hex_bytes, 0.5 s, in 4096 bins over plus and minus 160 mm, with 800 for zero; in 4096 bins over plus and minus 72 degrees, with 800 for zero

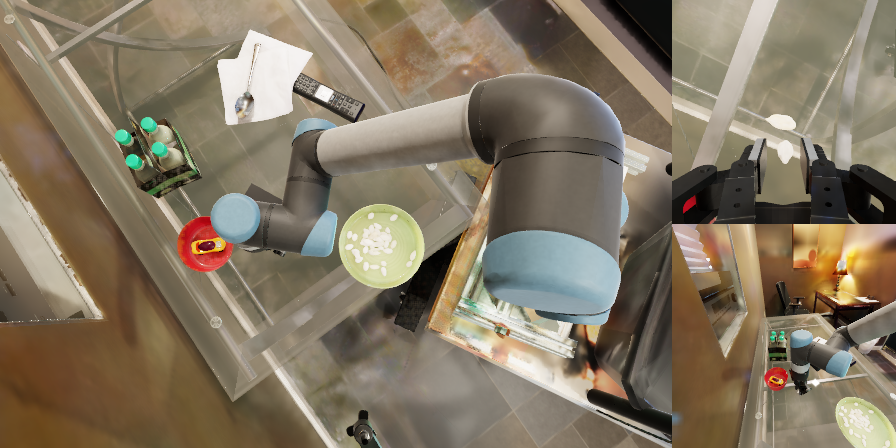R -154 955 126, 1 100 0, 87 0 -49, 25. Camera 975, 0 99 17, 100 0 0

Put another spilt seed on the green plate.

7F980B805800800800DFB
